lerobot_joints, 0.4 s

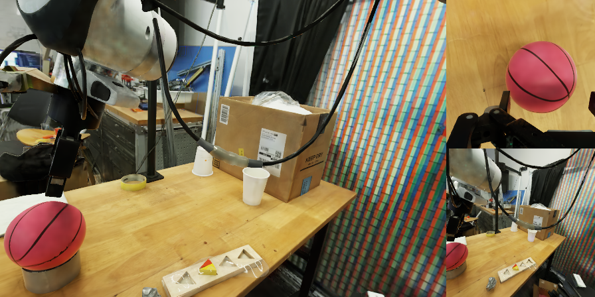R joints 17 13 5 -107 16 130 117, 595 297 191, 8 30 -95, 97 -25 0, 82. Camera 139 362 404, 66 -69 -30, -69 -71 10
{"j1.pos": 17.3, "j2.pos": 13.2, "j3.pos": 5.5, "j4.pos": -106.6, "j5.pos": 16.1, "j6.pos": 129.8, "j7.pos": 117.4, "grip.pos": 100}

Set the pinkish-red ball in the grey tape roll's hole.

{"j1.pos": 17.4, "j2.pos": 13.7, "j3.pos": 5.0, "j4.pos": -105.1, "j5.pos": 14.5, "j6.pos": 128.1, "j7.pos": 117.8, "grip.pos": 100}
